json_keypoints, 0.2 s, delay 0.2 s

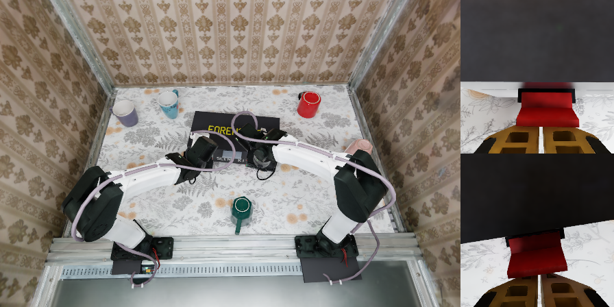R 271 -98 91, 32 -5 -95, -27 -96 -4, 0. L 304 113 85, 64 -6 -77, -10 -99 -1, 0. Camera -159 8 901, 51 0 -86, -1 -100 -1
{"right": {"points": [233.2, -92.0, 205.1, 273.9, -88.0, 91.8, 268.5, -107.2, 90.9]}, "left": {"points": [226.8, 119.7, 176.6, 302.5, 103.0, 84.5, 304.6, 122.9, 84.8]}}

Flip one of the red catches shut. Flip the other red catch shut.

{"right": {"points": [241.0, -89.0, 204.8, 281.6, -88.7, 91.4, 276.4, -108.0, 91.3]}, "left": {"points": [232.1, 116.8, 182.2, 305.6, 97.4, 88.8, 308.1, 117.3, 88.8]}}
